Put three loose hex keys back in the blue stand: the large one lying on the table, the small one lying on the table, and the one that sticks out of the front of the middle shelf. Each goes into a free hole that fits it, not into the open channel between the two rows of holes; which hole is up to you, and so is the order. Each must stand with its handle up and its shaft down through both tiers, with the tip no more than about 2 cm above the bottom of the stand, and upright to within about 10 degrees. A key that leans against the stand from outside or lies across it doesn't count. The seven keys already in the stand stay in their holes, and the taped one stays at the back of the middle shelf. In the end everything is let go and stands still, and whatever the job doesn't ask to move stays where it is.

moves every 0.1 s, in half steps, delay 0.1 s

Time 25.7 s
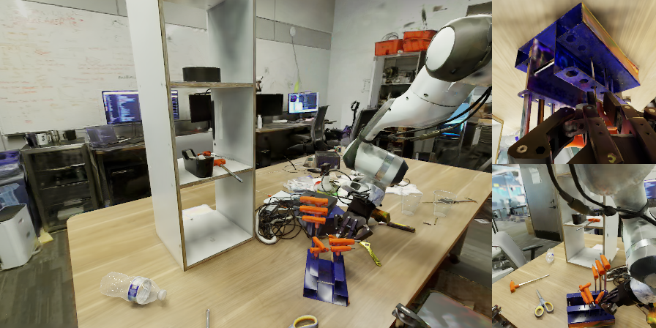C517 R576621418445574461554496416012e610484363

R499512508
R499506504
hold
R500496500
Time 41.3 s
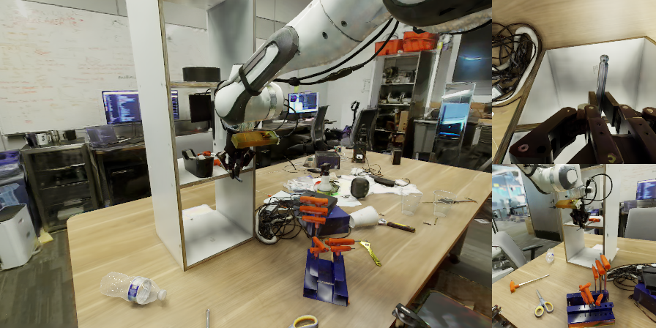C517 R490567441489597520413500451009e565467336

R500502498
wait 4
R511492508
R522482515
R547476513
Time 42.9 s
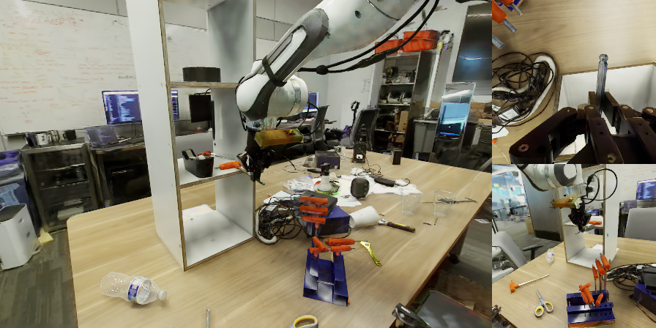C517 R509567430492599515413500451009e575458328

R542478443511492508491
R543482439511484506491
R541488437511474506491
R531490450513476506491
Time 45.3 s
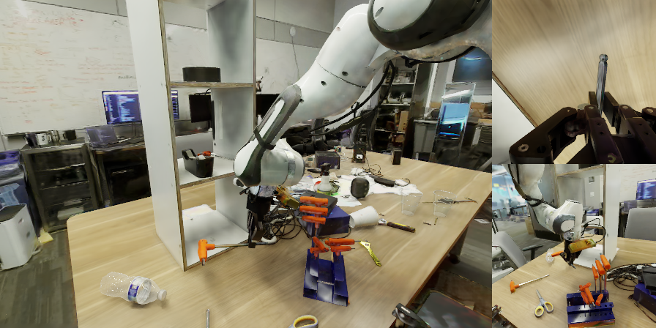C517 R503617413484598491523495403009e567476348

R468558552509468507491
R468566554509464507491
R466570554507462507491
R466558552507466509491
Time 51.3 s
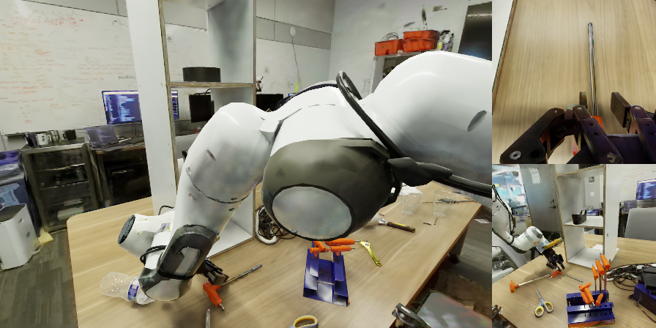C517 R482636404556572542560500420029e523515319

R516496514505504493500
R517498510505504495500
R513502508503502496500
R510504503
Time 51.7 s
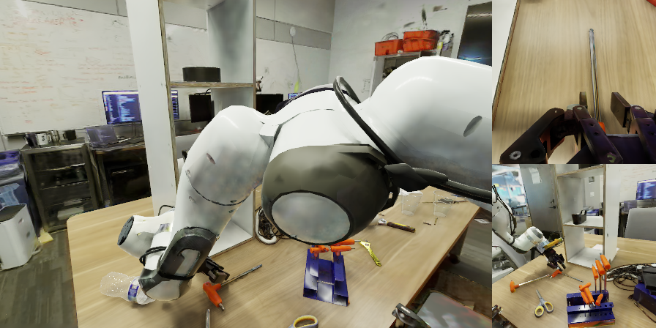C517 R484635406558569543559501419029e522516319

R504504501
R501504496
R497502493
R497502493
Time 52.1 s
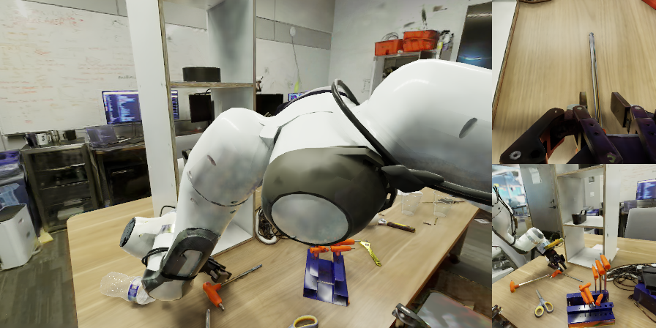C517 R485635406558569543559501419029e523516320

R499500496
hold
hold
hold
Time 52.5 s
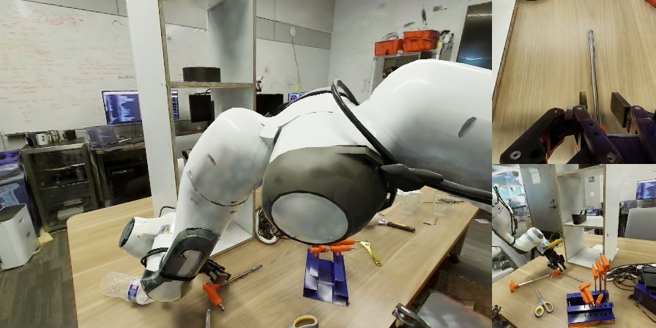C517 R485636406558569543559500419029e523517320

R507510505500502500500
R513520508
R517528510500504500500
R516532512
R512532514
R507528511
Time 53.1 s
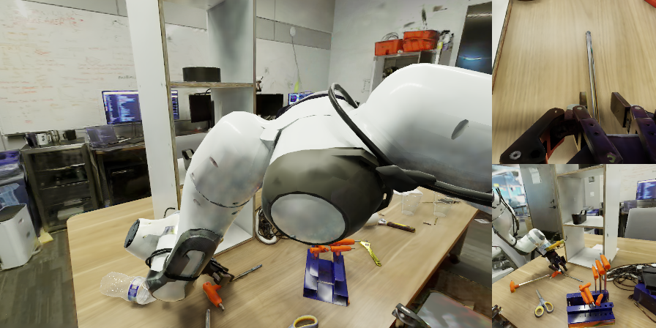C517 R487638407559569541557500418029e523518321

R501524510
R499524508
R495522507
R495522507
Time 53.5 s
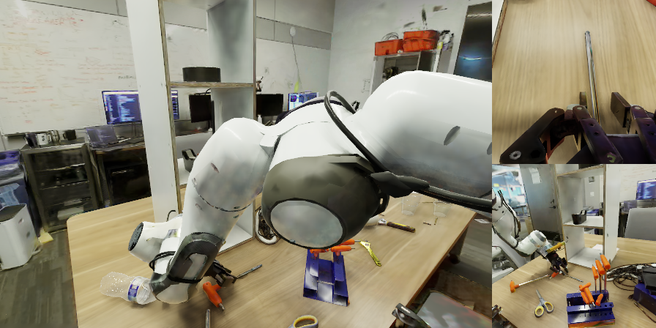C517 R489640408560568541557499418029e523520322

R493522507
R491522507
R491520505
R491516505
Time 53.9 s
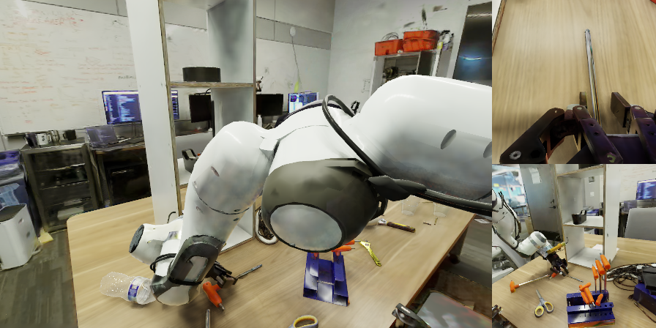C517 R489642408561568541557499418029e523521323

R491514505
R491512507
R491512507501498504471
R493512505499498504471
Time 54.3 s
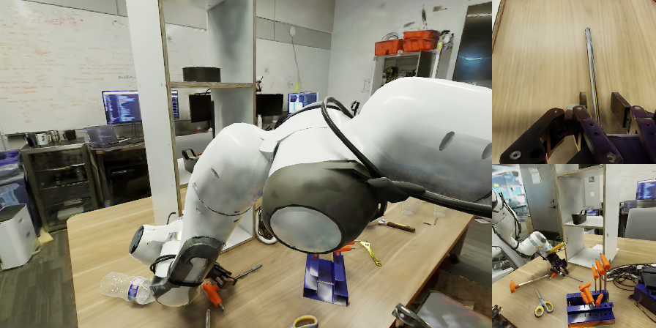C517 R489642408560569541557500418025e523521323

R495510505500498502474
R497506504500498502484
R498502502500500500491
R498502502500500500491
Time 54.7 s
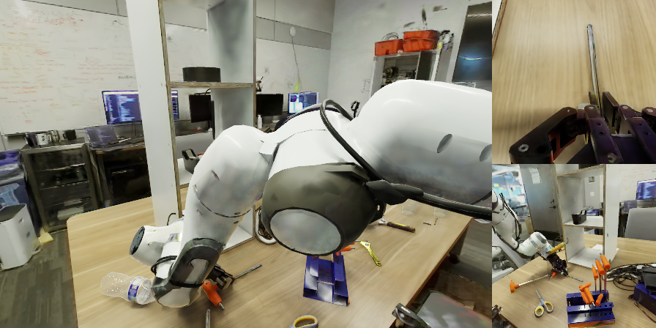C517 R488643408559569542557500418009e523522323

R498502502500500500491
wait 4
R502502498
R502502498
R503502496
R503502496
R503502496
R503502496
R503502496
R503502496
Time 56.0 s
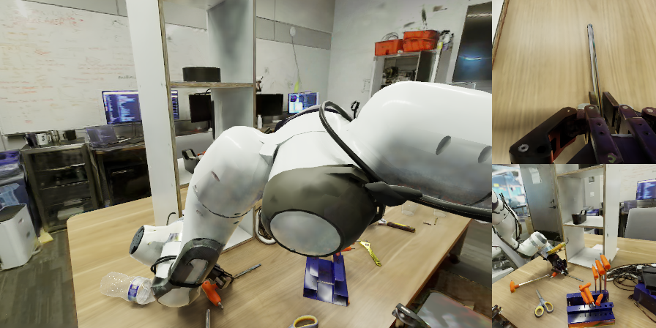C517 R488643409559569542557501418009e523522323

R503486496
R503470496
R515436494494502499491
R530402490488506500491
R555366484478512501491
R579342473467518503491
R573366468471514502491
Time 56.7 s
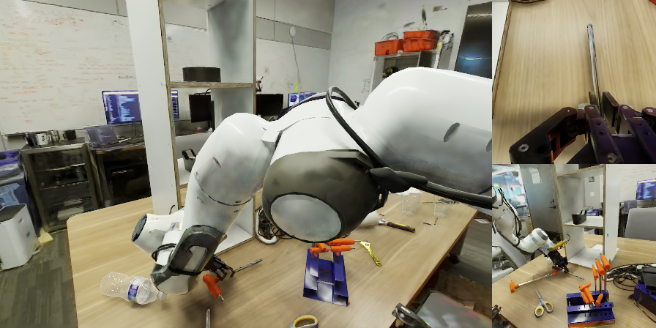C517 R490634411559572536554498416009e525514324

R585364458467516501491
R592366447464518501491
R602360440459520502491
R581388445465514503491
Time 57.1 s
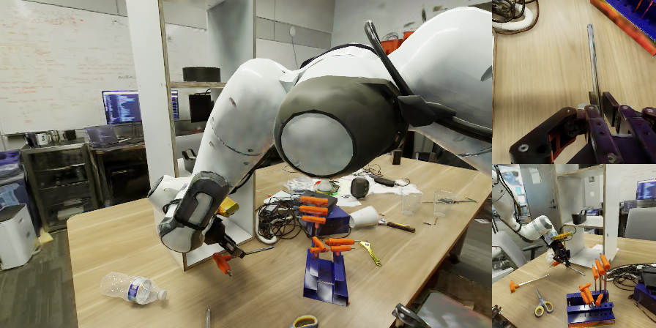C517 R500618410561577522546488412009e530499326

R582382447465516505491
R588382448466520509491
R598374449464524511491
R607368459465528517491
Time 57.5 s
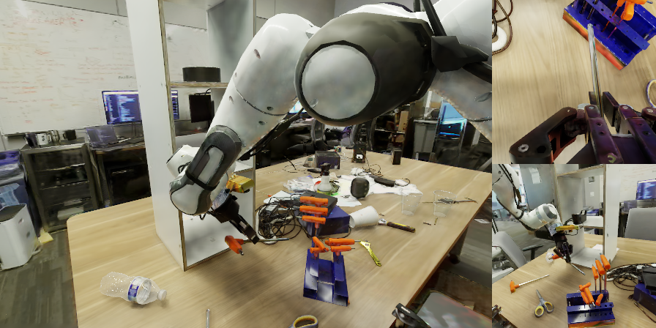C517 R509606409559580508539480410009e537488328

R582394461472520514491
R586396466475522517491
R592400467477526521491
R603398470476530525491
